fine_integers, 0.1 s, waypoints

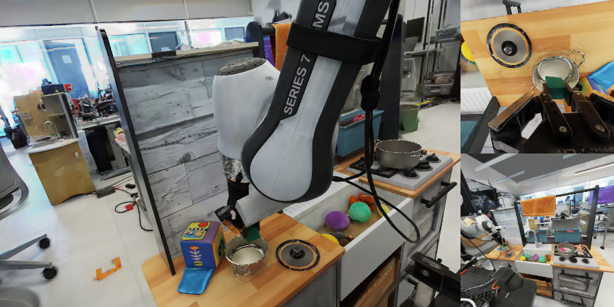R 631 226 206, 25 -8 -96, 4 100 -8, 29. Camera 245 434 538, 85 -41 -33, -48 -86 -14
63054,22622,20608,404,28797,-1173,2929

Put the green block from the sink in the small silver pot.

64489,23381,20051,354,28652,-1029,0
